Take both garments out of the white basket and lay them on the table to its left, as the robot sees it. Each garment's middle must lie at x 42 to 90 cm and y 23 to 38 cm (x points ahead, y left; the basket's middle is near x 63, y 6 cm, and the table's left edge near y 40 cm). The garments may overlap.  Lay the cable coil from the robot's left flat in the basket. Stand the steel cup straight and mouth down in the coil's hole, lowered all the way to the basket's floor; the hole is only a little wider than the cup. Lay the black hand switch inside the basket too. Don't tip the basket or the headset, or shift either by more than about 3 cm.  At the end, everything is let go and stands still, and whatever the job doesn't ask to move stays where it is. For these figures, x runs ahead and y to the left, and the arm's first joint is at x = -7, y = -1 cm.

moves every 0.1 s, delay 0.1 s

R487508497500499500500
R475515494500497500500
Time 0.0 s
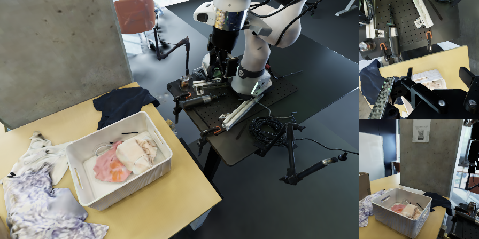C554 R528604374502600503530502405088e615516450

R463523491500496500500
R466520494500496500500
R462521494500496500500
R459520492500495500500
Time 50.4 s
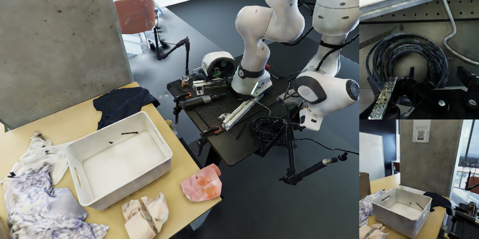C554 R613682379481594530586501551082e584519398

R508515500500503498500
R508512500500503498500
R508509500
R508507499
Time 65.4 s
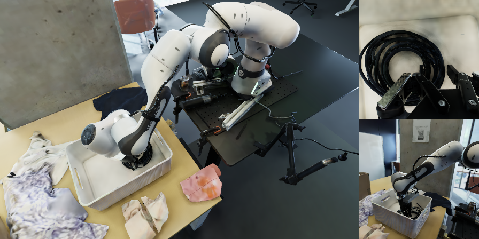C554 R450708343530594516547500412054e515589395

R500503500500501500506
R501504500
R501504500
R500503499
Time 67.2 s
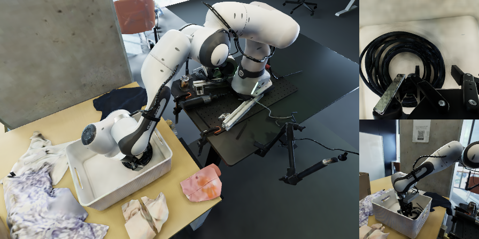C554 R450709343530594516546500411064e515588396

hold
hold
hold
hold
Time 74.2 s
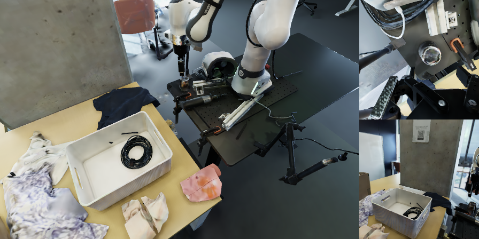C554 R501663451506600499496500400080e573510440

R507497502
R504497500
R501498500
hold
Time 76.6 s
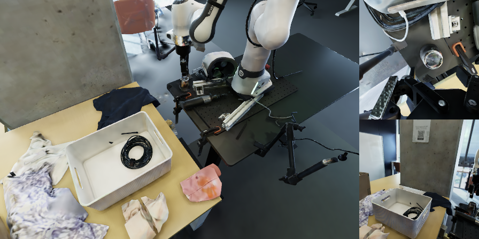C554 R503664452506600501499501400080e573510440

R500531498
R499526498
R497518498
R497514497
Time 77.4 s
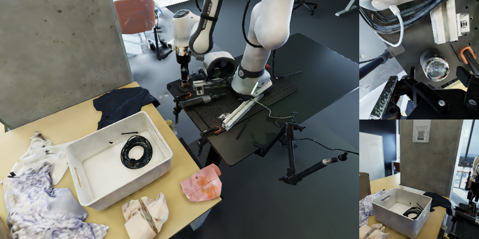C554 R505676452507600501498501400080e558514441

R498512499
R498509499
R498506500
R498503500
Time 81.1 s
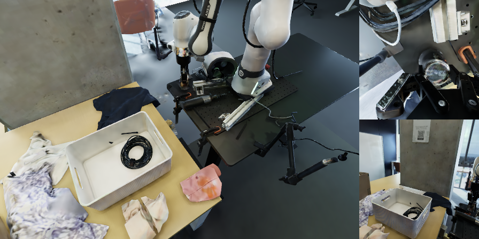C554 R504675451505600500499500400053e560514440

R485446455
R485458453
R485470456
R488482471501503498490
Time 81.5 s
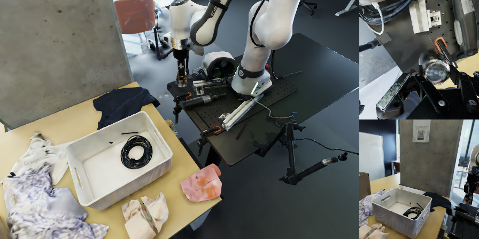C554 R499659438503600499501499400053e577510438

R484488471501502498490
R480490469501500497490
R475489462501499497490
R479493469501500497490
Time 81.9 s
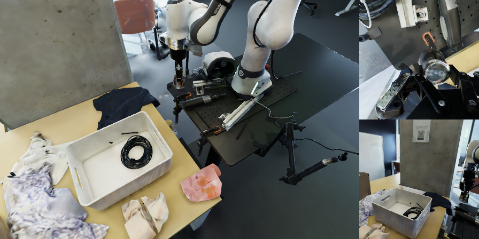C554 R496655429503600499503499400053e579509437

R476497467501500497490
R474501467501499497490
R470503462501498497490
R475505469501499496490
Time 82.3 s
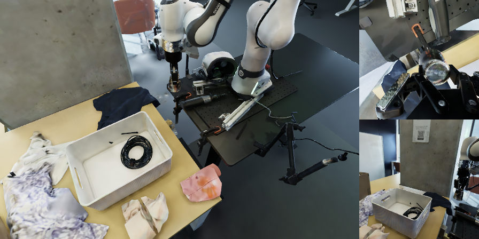C554 R490651420502600500507499400053e577510435

R473506467501499496490
R471507465501499496490
R467506460501498496490
R473507467501499496490
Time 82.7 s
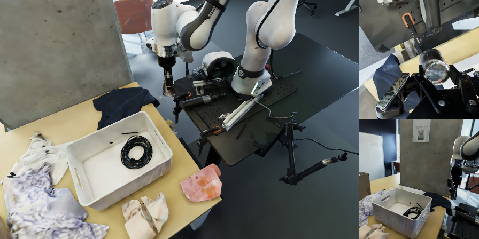C554 R483651411502600500512500401053e571511433

R472507466501499496490
R471508465501499496490
R467507461501498497490
R473508468502499497490
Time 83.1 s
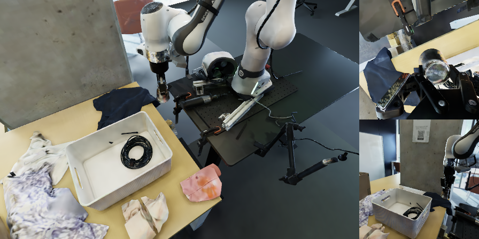C554 R476650401502600499516499401053e564512430

R472509467502499497490
R471509466502498496490
R467508462503497497490
R472509470503498497490
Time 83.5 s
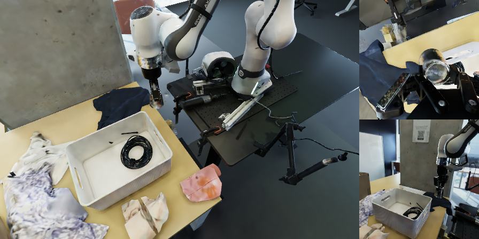C554 R470650392502600499520498402053e558515427

R471510469503498497490
R469511468503498497490
R466510464503497497490
R472510472503498498490
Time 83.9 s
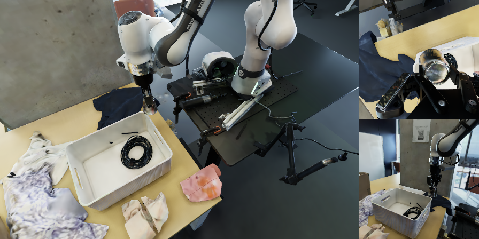C554 R463649382503600499525498403053e551518424

R471513470503498498490
R469515469504498498490
R466516464504497498490
R472516471503498498490
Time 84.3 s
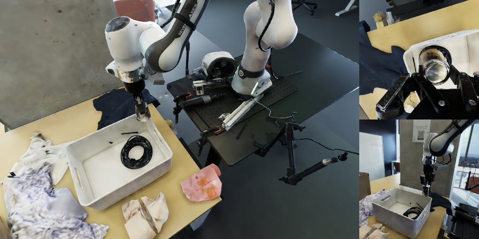C554 R456649373503600499530498405053e545522420

R473525472503499497490
R473533473503499497490
R471539471504499498490
R476534477503500498490
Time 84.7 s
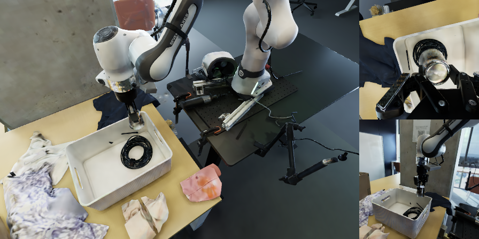C554 R450652365503600499534498406053e538527416

R479541481503501498490
R482547485503502498490
R482554486503503498490
R485546489503503499490
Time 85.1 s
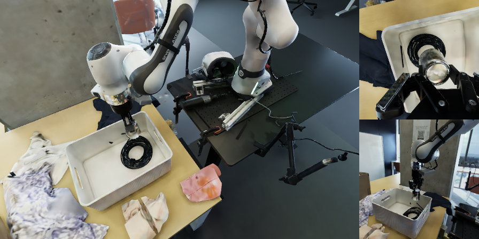C554 R446661359504600499536498407053e532534412

R485550490503503500490
R486553492503503501490
R486555493502503501490
R487549494502503501490
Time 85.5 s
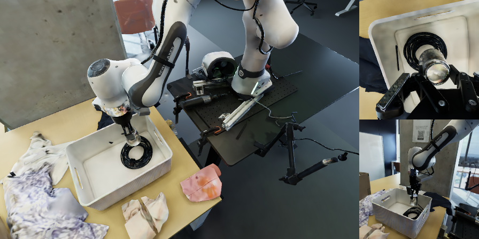C554 R445671356506600500536498407053e526542409

R489546497502503501490
R490541499502503501490
R492538500502503501490
R493535500502503501490
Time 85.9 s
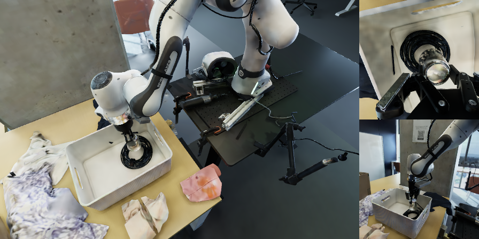C554 R444681355506600500536498407052e523548407

R493532500502503501490
R493529500502503501490
R494527501502503501490
R494526501502503501490
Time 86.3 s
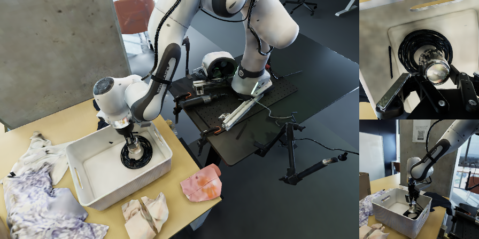C554 R444686355506600500536498407052e521551406

R494526501503503501490
R495526501503503501490
R495523501502503501490
R495520501502503501490
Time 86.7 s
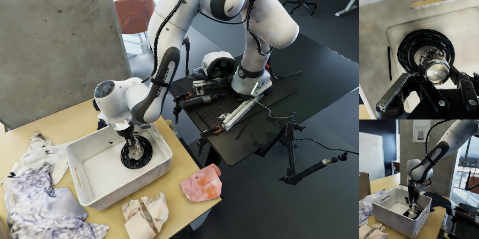C554 R444689355506600500536498407052e520553405

R494518502502503501490
R494516502502503501490
R495516502502503501490
R495516501502503501490
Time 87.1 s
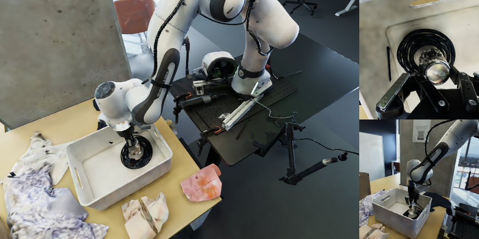C554 R443690355506600500536498407052e520554405

R496515501
R497511500
R498506500
hold
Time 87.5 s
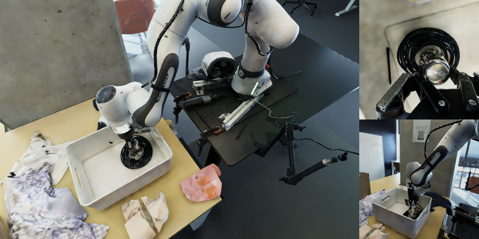C554 R443694355505600502534500406052e519556404

R499497500
R500496500
R502497501
R503498501
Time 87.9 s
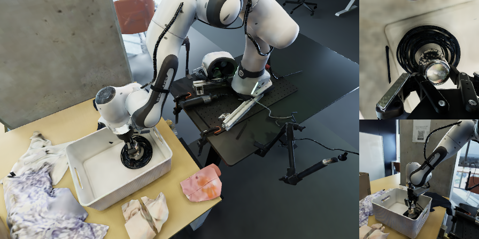C554 R442694355504600502533500406052e518557404

R503498501
R503498501
R503498501
R503498501
R503498501
R503498501
R503498501
R503498501
R503498501
R503499501
R502499501
hold
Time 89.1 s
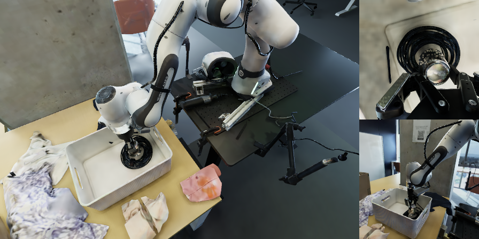C554 R442694355505600502533500406052e519557404

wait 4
R500506500
R500513501
R500518501
R498521500
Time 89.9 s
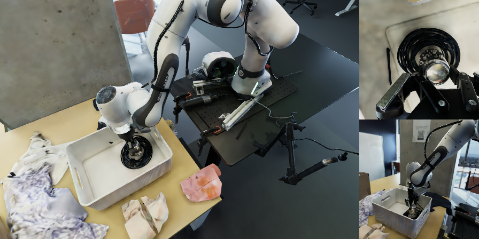C554 R443694355505600502533500406052e519556404

R496522499
R494520498
R492519497
R492520498
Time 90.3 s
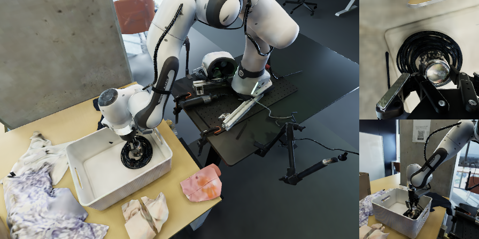C554 R445697356506600503533500406052e518558404

R492522498
R492523498
R492521498
R492518497
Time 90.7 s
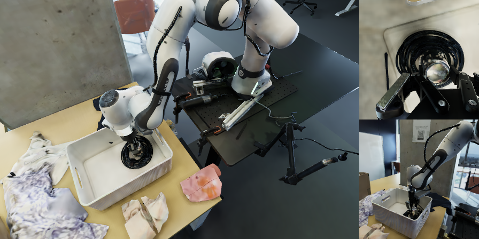C554 R445699356506600503533500406052e518559404

R492515497
R492514497
R492513497
R492513497
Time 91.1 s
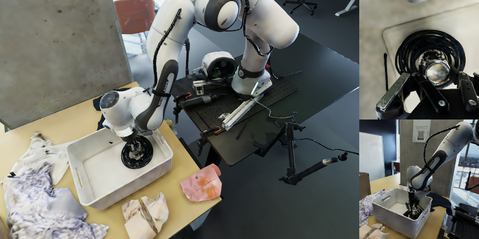C554 R445700356506600502533500406052e517560404

R492511497
R493508498
R493503498
R495500499
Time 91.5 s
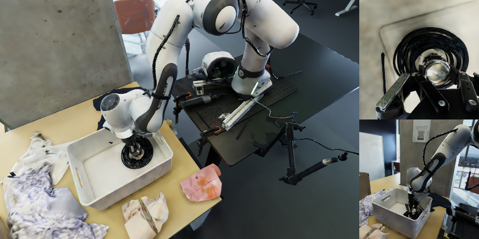C554 R443703356506600502533500406053e516562403

R497500499
hold
hold
hold
